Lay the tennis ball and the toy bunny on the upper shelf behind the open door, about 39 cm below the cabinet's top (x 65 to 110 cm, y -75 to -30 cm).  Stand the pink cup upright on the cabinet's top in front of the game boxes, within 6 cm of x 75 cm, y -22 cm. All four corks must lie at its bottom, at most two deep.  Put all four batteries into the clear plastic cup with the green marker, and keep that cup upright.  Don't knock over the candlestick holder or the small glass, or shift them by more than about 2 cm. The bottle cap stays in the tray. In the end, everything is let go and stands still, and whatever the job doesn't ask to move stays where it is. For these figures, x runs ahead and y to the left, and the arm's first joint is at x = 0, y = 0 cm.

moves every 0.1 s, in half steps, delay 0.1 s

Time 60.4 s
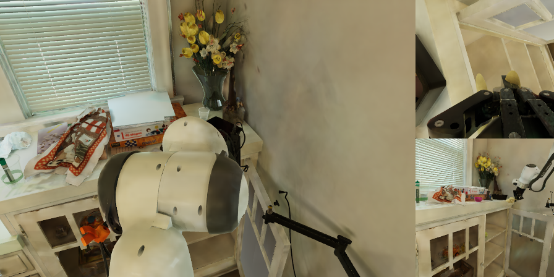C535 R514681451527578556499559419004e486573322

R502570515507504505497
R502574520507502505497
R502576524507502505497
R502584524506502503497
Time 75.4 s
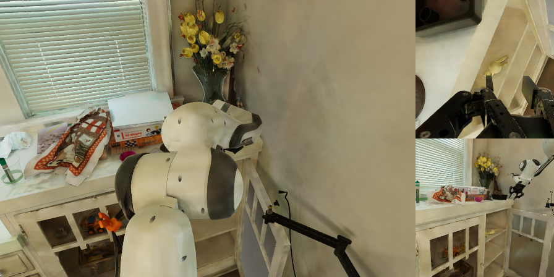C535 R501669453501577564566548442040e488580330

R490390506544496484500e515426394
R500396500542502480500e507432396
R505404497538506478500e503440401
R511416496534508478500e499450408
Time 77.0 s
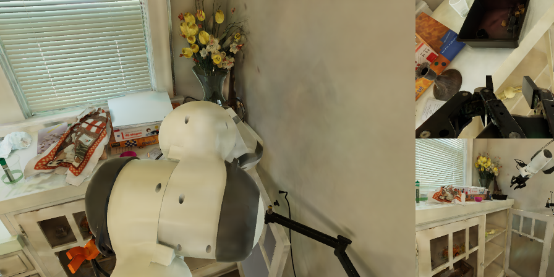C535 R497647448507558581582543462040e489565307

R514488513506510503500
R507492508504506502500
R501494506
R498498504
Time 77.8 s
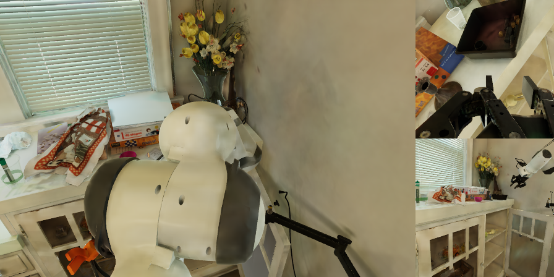C535 R499646450510556582579546460040e489565306

R500490516503500498500e501502506
R504478535509502495500e503506512
R507464556513504490500e502508520
R511446579517506490500e504514530
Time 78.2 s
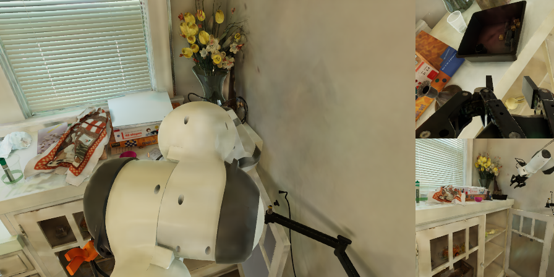C535 R500643452513553584579546459040e489565307

R516434599518508487500e505518541
R523428614519510484500e508524553
R529426625518514483500e510530564
R536428629517518481500e509536571
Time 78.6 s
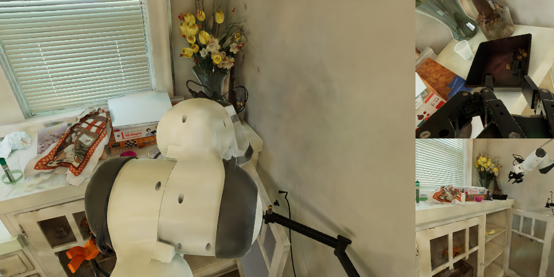C535 R504631464523543587579544457040e489566310

R542428628512522481500e509540576
R548432622508524482500e509546578
R553442615503526485500e508550581
R557454606496528486500e507554584
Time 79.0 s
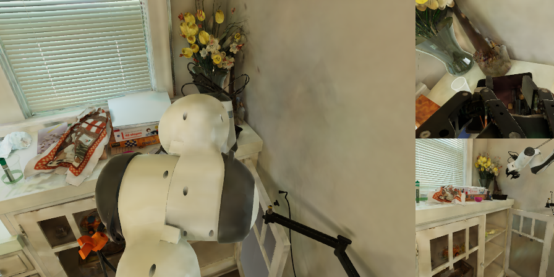C535 R512620478540536584575540447040e489570317

R557470594489528490500e506558585
R553488583481526495500e506562585
R544508572474524499500e503566584
R533526560467520503500e502568582
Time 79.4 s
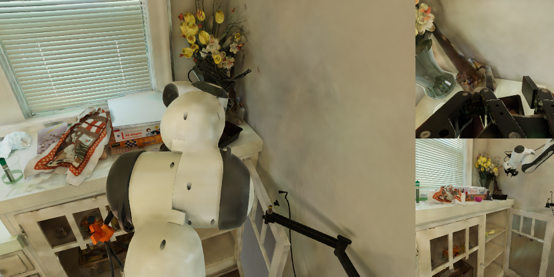C535 R522617486554542572566532432040e489575325

R520544551461514509500e501570581
R504560542457508514500e500572579
R488570535456500519500e499574574
R471578529455494522500e499574570
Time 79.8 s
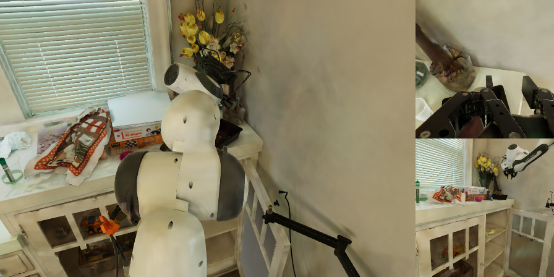C535 R524625487556561556558519421040e489582332

R456580523457488525500e497574567
R444578519459482529500e497574562
R436572517462478529500e497572558
R432564514466476529500e499570554
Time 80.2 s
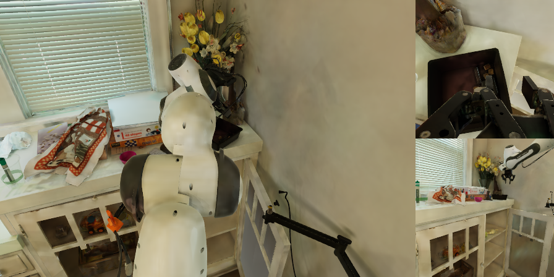C535 R515639485542581541561508421040e488588338

R432554514472474528500e499566549
R435546515477476525500e498562545
R446536515483478522500e500556539
R456524516487482517500e500552535
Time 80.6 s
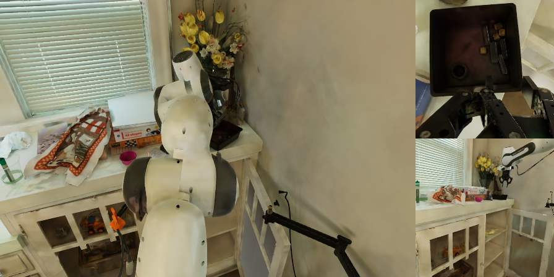C535 R505647484527591532569505428040e487593342

R473514518494486513500e501544530
R489506520498492508500e502536524
R499500522500496504500
R503498521
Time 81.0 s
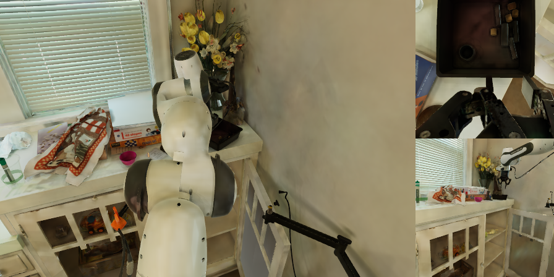C535 R501649483521593529572505431040e487596344

R505496520
R505498520
R505498520
R505496520
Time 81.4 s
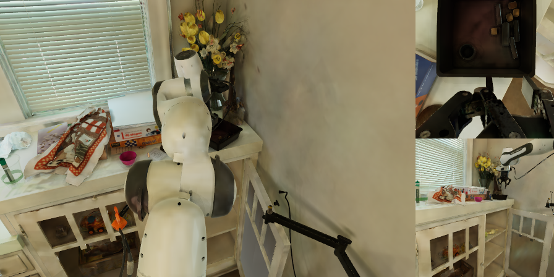C535 R501650484520594528573505431040e487597345

R506490518
R503486512
R501484506
R501488502
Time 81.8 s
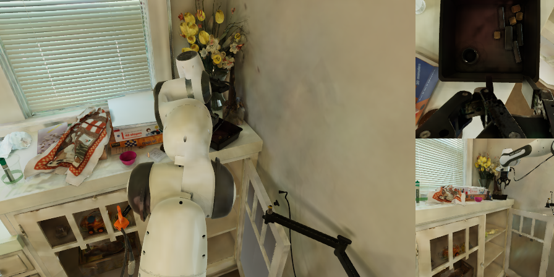C535 R501650486520593530573506432040e487600347

R501494497
hold
R502502496
R501502497
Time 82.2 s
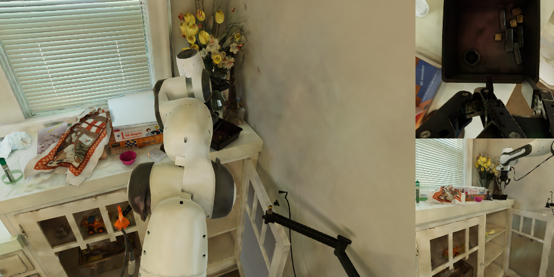C535 R501649486520593530573507432040e487600347

R500502496
R498502497
R498502497
R500502496
R501502497
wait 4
R516510516506498490483
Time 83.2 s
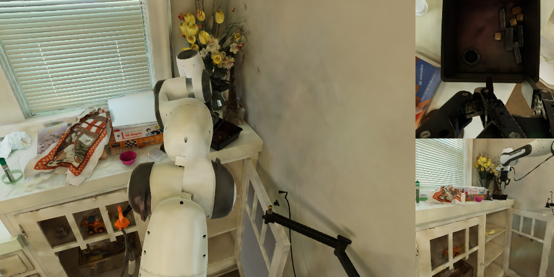C535 R501649486520593530573507432040e487600347

R533522532511498480483
R551534551519496468486
R562544566522496462500
R550542561520498467500
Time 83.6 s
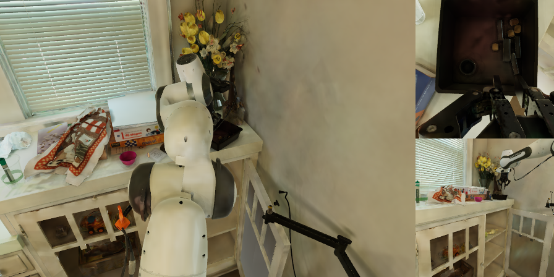C535 R507653490528589535575502434023e487601348

R547542565522500466500
R549540571524500463500
R540530565522500466500
R535536563521500472500
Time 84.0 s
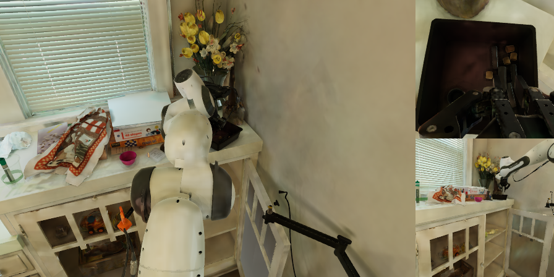C535 R515660497541581542576495435023e487606350

R528532560520498475500
R525528559519498477500
R520524553518498480500
R511520547516500484500
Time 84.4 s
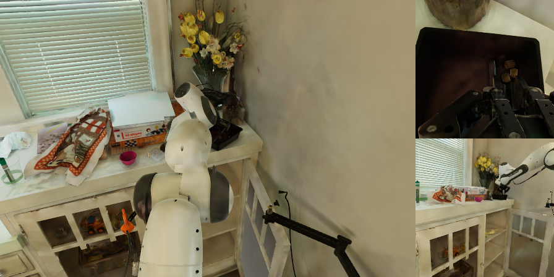C535 R520667502548575546576491435023e486613353

R503516540515500489500
R497512534511500491500
R496508533512500493500
R497508530512500493500
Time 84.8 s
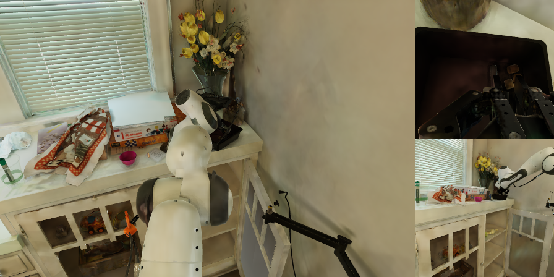C535 R522671504549573547576490435023e487617354

R497508530512500493500
R496510528510500494500
R495504526510500494500
R495500526510500494500
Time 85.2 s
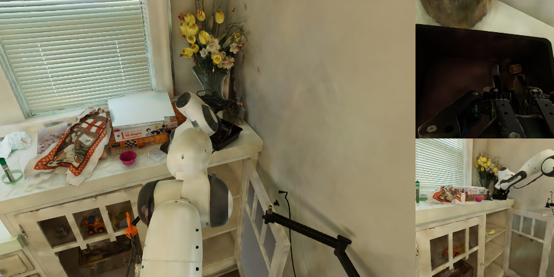C535 R522673504550573547575490435023e487619355

R495494524510500494500
R495492524510500494500
R494492522510500494500
R494492522510500494500
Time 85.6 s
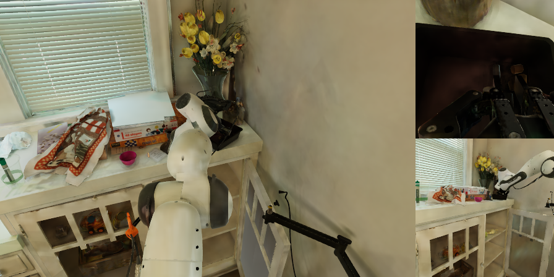C535 R522673505550572547575491435023e487621355

R493494520509500495500
R495496515505500497500
R496496509
R500496504
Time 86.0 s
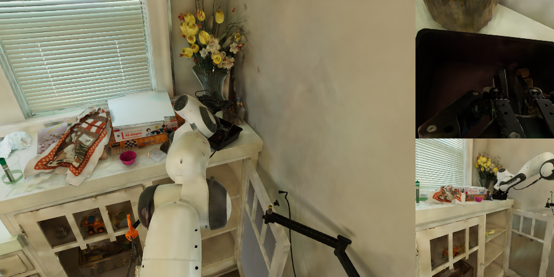C535 R521673507551570550575491435023e486624356

R504496500
R503498498
R502500496
R501502495
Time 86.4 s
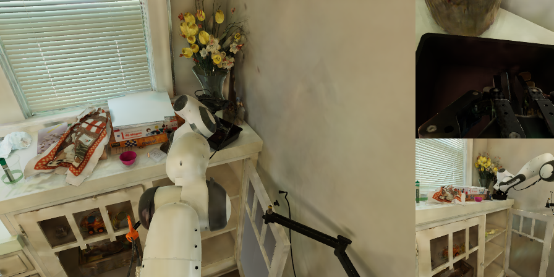C535 R521672508552569551575492435023e486625356

R501502495
R501502495
R501502495
R501502495
R501502495
R500502496
hold
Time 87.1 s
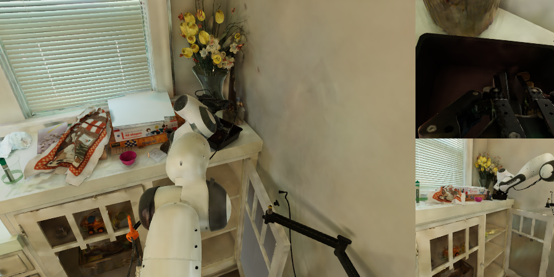C535 R522672508552569550575491434023e486625356

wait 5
R499506498
R499510498
R501512497
R500514500
R500512500
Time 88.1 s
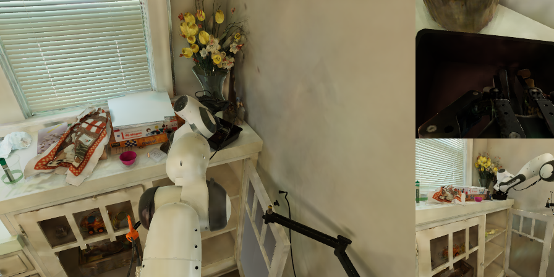C535 R521674507552570549575491434023e486625356

R501510502
R499510503
R499508503
R500508504
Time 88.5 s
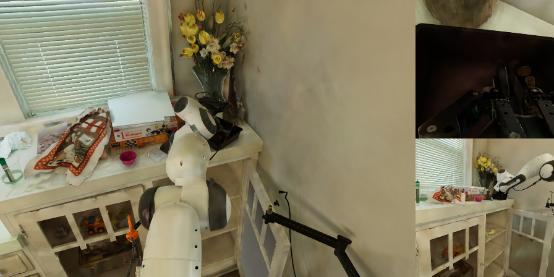C535 R522675507552570549575490435023e486625356

R499508505
R499508505
R500508507
R500510507
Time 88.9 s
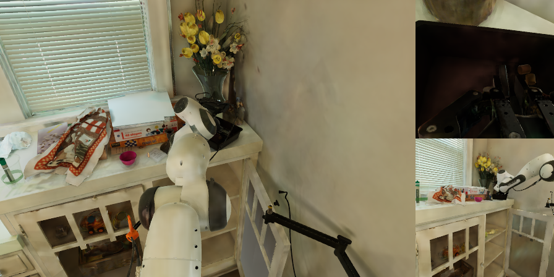C535 R522676507552571548575490435023e486625356

R500510507
R498510508
R498512508
R499510510506498499500
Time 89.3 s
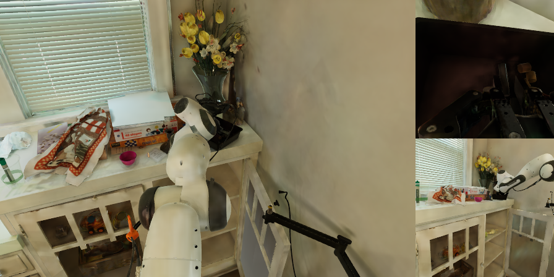C535 R522677506552571548575490435023e486625356

R499512510506498499500
R499514510506498499500
R499516510506498499500
R500500500500500500500
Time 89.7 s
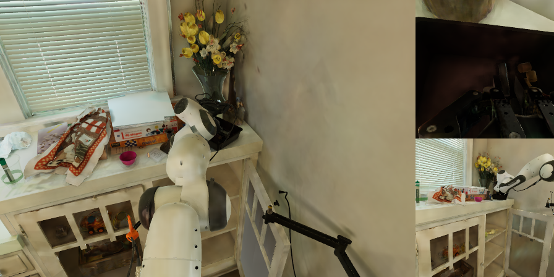C535 R522677506552571548575490434023e486625356

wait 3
R500500504503500501500
R498500508504498500500
R498500508504498500477
R498500508504498500477
R498500508504498500481
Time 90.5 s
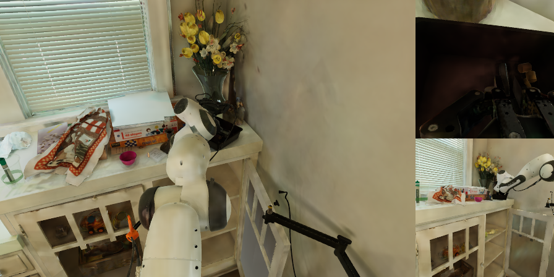C535 R522677506552571548575490434010e486625356

R498500508504498500490
R498500508504498500491
R500500507504498500491
R500500504
